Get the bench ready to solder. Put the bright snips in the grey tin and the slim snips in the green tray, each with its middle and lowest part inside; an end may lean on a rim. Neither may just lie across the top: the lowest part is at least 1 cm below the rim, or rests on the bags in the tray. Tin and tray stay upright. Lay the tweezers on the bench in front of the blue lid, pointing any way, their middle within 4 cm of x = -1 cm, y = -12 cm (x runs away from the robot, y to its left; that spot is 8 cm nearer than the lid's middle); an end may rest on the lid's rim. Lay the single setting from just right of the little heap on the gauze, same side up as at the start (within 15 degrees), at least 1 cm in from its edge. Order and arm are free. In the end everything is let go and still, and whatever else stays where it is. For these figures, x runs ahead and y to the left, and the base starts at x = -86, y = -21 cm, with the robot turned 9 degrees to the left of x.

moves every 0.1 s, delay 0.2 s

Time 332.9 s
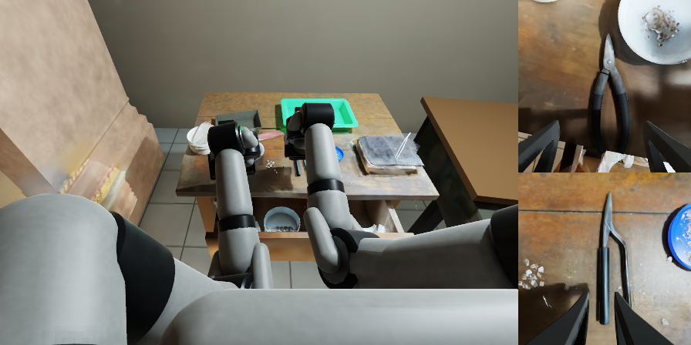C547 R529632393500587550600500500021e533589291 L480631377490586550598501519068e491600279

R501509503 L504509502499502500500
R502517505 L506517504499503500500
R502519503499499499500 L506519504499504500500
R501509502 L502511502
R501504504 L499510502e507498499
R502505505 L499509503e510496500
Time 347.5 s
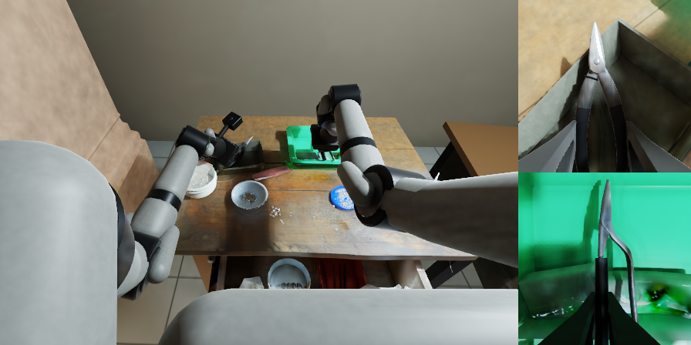C547 R548635402499592538600501500010e545572306 L481639401544574552575501434039e453588290

R501499500500500498510 L499500500500499500515
hold
R500502499
hold
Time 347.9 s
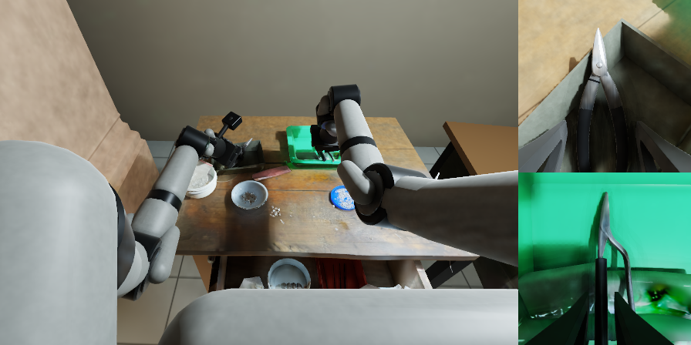C547 R548634402500592538600500501021e545571307 L481638402543573553576502435057e453588290

hold
hold
hold
hold
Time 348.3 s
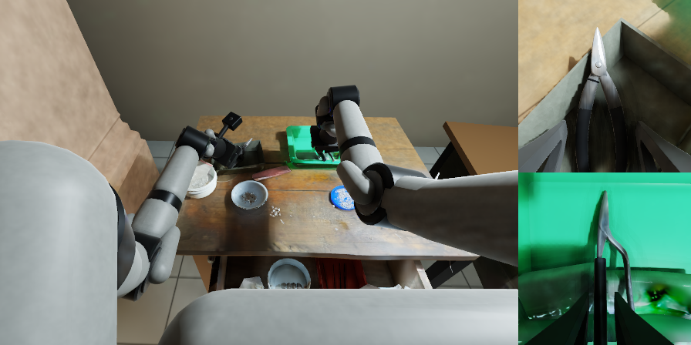C547 R548635402500592538600500501021e545572306 L481639402543573553576502435057e453588290

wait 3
R506486491500501500511 L494486494
R512473483501503500511 L489472488
R521479480502506500507 L494466494
R530498477501509500500 L501469503
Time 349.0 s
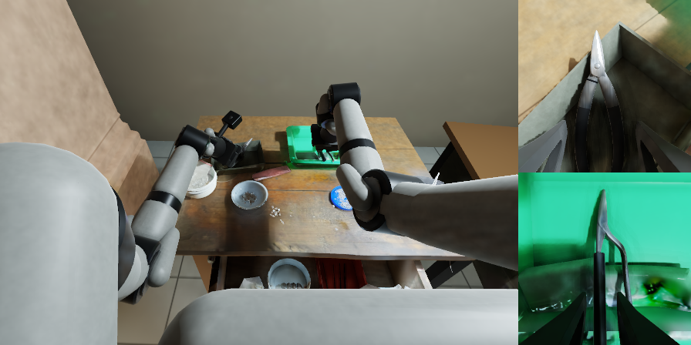C547 R550627400502592540600499499030e545576304 L480633400543573553576502436057e452588289

R532508474499509500500 L508469508
R520506481499506500500 L509472508
R522499484501507500500 L510481505
R527496482502508499500 L507496499
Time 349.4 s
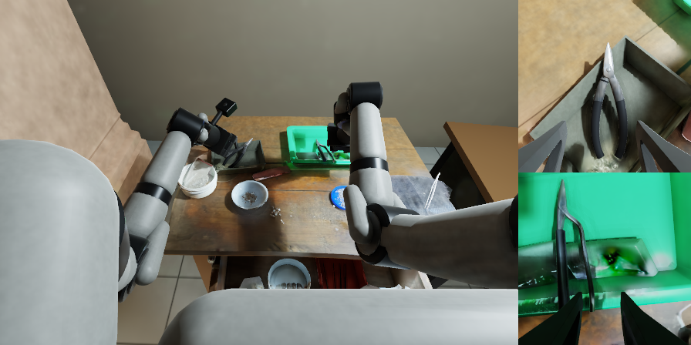C547 R562627392507591541599499487031e547586297 L479622402541573554577503437057e449586290

R533498478501510499500 L505500497
R523503483499507500500 L505500498
R524501483500507500500 L505500498
R526496481502507500500 L505501497
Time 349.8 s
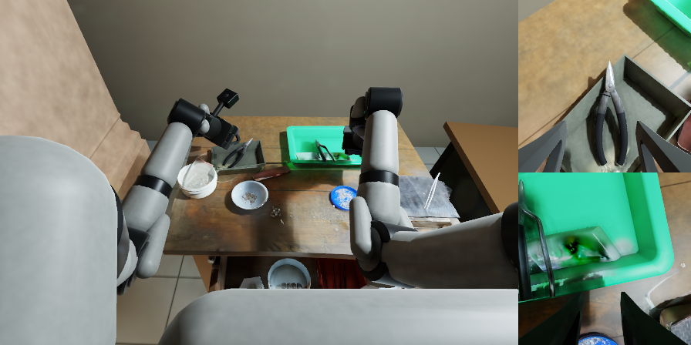C547 R572626386512590542597499476031e548590293 L479622402541573554577503437057e449585290

R532495478502509499500 L504498498
R522499483500507499500 L503498499
R520499484500506500500
R525497481501508500500
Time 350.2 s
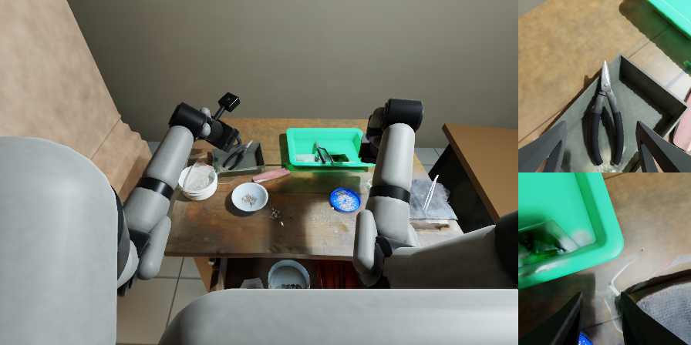C547 R582627379518588543594498466031e549594289 L480624402543573553577502436057e450586290

R531496478501510500500
R520498484500506500500e506503491
R520498484500506500500e508504491
R526496481501507500500
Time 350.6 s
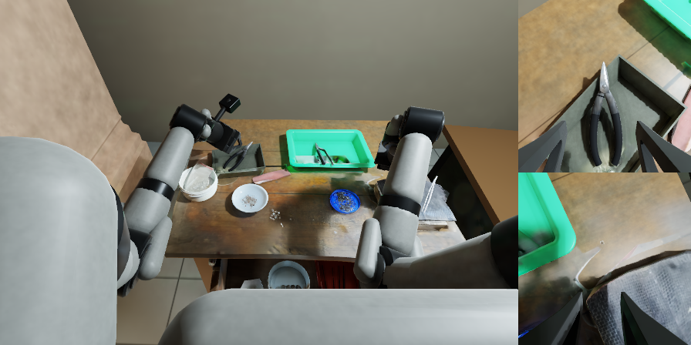C547 R591627374523588543590498456031e549597286 L481625402543573553576502435057e450586290

R532495478502509499500
R520498485501506500500
R515498488501504501500
R514498489501504500500
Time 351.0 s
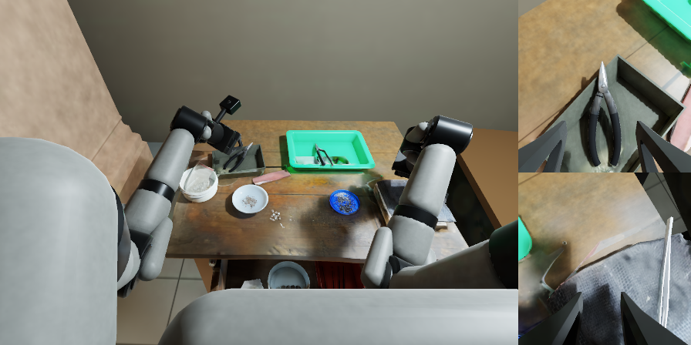C547 R602626367528586542584499446031e552599283 L481626402543573553576502435057e450586290

R516498488500505499500
R512499491500503500500
R510497493501503500500
R508497494
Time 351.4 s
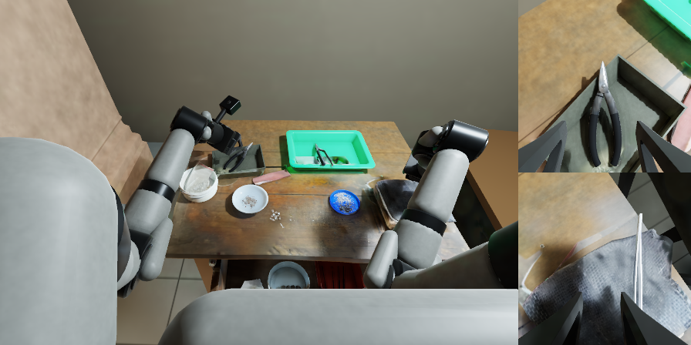C547 R608626363531586541581499442031e552599282 L481626402543573553576502435057e450586290

R506498494500502500500
R506499494
R506498495501502501500
R505498495
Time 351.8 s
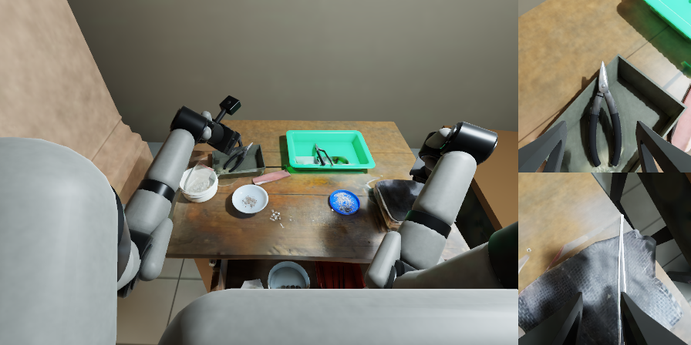C547 R610626361532586540580498439031e553599282 L481626402543573553576502435057e450586290

R503498497
hold
hold
hold
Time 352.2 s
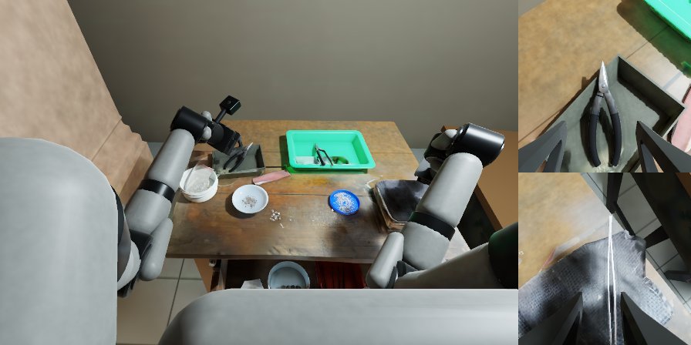C547 R612625360533585540579499438031e553600282 L481626402543573553576502435057e450586290

hold
hold
hold
hold
hold
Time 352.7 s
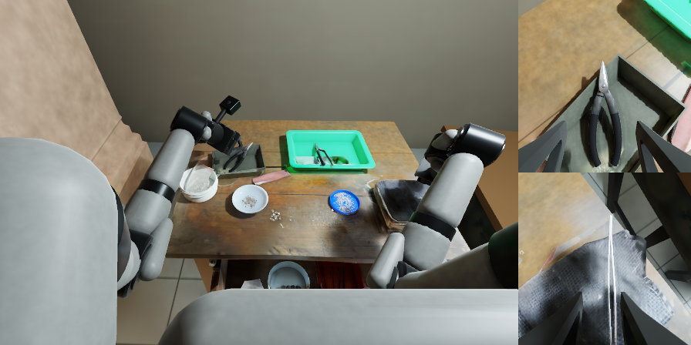C547 R612625360532586540579499438031e554600281 L481626402543573553576502435057e450586290

hold
R505508500
R509515501500499500500
R511518500
R506515501499499500500
R504510503
R502508504
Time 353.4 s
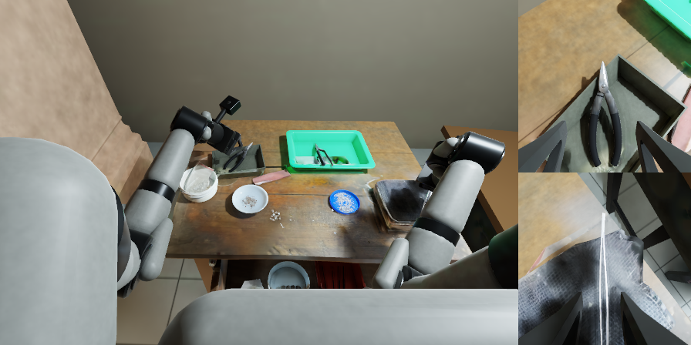C547 R615631360532586540579499439031e555600280 L481626402543573553576502435057e450586290

R502507503
R502506503
R501506503
R501506503
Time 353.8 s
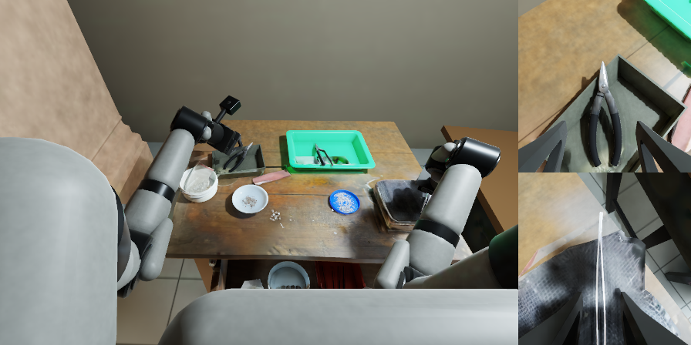C547 R616634361532586540579499439031e556601280 L481626402543573553576502435057e450586290

R500505502
R500503501501499500495
R499501501501499500495e495498501
R500501501500500499490e494498502
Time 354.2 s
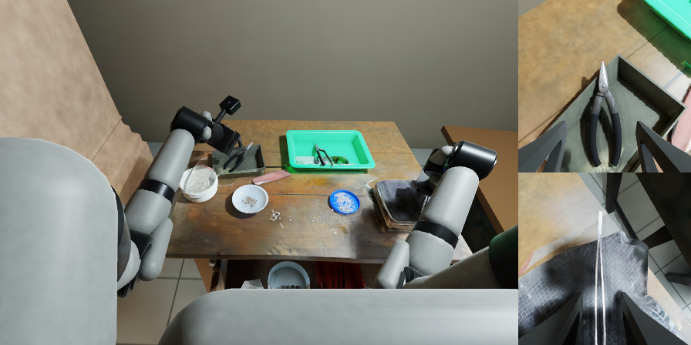C547 R617637361531586541580499440028e556601280 L481626402543573553576502435057e450586290

R499498502500500499490
R498498502500500500490
R499498502500500500491
R499498502500500500493
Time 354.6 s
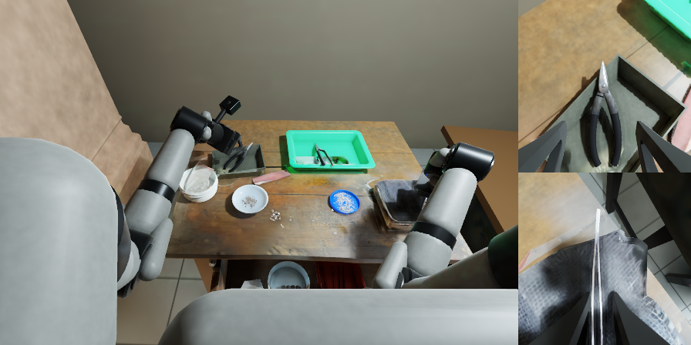C547 R617637361531586541580499440015e555601280 L481626402543573553576502435057e450586290

R500498501500500500495
R500499501500500500495
R499499500500500500495
R500499501500500500495
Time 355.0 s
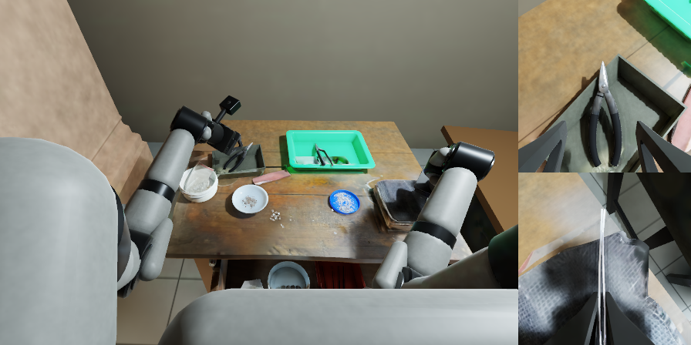C547 R617637361532586541580499440006e555601280 L481626402543573553576502435057e450586290

R500498500500500500495
R500498501500500500505
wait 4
R497484499500499500500
R494469498
R489471499501490499500
R485484499501482499500
R483501491499480499500
